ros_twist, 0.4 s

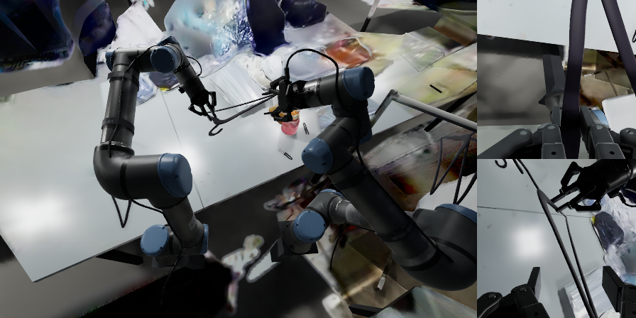R 348 -151 572, 50 59 -63, 75 6 66, 60. L 443 54 426, -41 -41 -81, 56 -82 13, 21. Camera -181 -19 1086, 52 -3 -85, -8 -100 -1

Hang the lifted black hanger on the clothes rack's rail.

right_twist: {linear: {x: 0.008, y: 0.034, z: -0.026}, angular: {x: -0.10, y: -0.18, z: 0.12}}
right_gripper: {position: 0.060}
left_twist: {linear: {x: 0.000, y: 0.000, z: 0.000}, angular: {x: 0.00, y: 0.00, z: 0.00}}
left_gripper: {position: 0.000}
